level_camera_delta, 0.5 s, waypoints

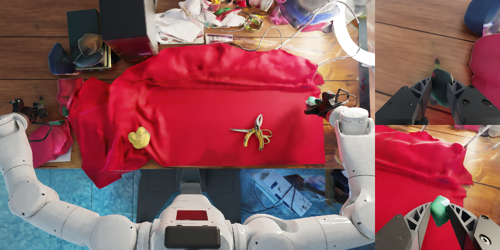R 527 1053 130, -12 89 44, 97 0 26, 30. L -694 1084 113, -11 90 41, 97 1 25, 28. Camera 1123, -1 100 3, 100 1 0

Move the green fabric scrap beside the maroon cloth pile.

R500500500500500500470 L507505513500496500498
